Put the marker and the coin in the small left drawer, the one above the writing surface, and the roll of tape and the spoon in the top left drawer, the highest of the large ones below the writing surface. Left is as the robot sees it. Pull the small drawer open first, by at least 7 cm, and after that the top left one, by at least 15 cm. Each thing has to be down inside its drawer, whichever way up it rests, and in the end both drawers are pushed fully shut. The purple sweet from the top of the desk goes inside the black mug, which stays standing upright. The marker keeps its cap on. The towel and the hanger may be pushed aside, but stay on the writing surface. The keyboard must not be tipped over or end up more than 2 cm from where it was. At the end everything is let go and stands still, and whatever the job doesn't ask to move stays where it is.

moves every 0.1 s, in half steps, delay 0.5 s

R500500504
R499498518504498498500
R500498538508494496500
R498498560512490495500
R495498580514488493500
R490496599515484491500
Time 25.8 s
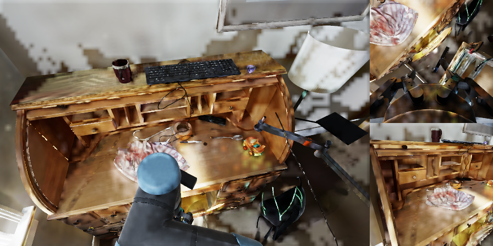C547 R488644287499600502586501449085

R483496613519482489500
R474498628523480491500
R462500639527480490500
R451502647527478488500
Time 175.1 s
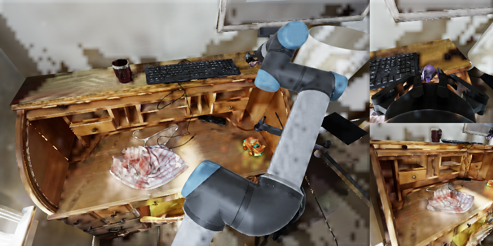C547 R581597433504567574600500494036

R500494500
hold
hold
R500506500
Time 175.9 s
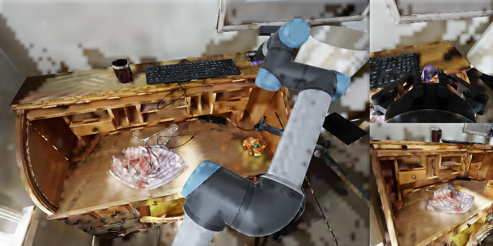C547 R581595432504567574600500494036

hold
hold
R466496508
R373486524498492500490
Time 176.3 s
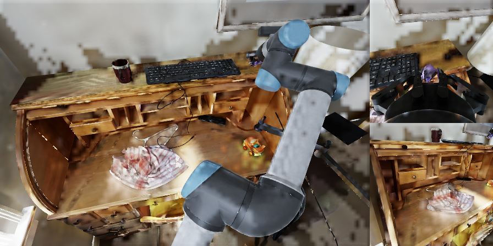C547 R581596432504567574600500494036

R244472538496482500490
R291476527496484500490
R232468512496482500490
R157460487496476500490
R197466486496478500490
R195462455496478500490
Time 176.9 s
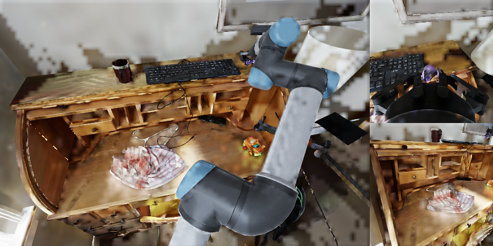C547 R561594436501568573600500499036

R173460424496478500490
R213468429498480500490
R264472416498482498490
R300474414498484498490
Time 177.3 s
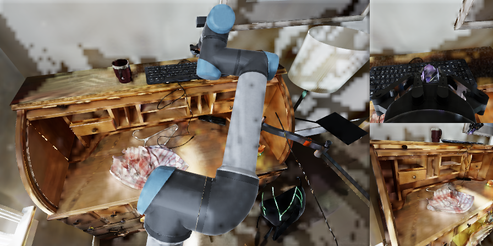C547 R505588436491570571599500513036

R300474410498484500490
R411486455500494500490
R479496487
hold
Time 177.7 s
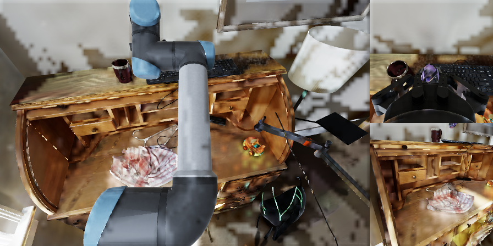C547 R461583425483571568597500524036

hold
hold
R493504510500498500490
R489506521
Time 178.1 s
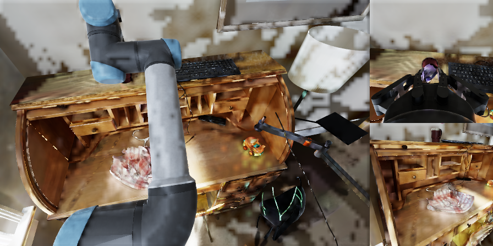C547 R436580414479572567595500530036

R486510529500496500490
R486512529
R486516531500496500490
R486514531500496500490
R486516531500494500490
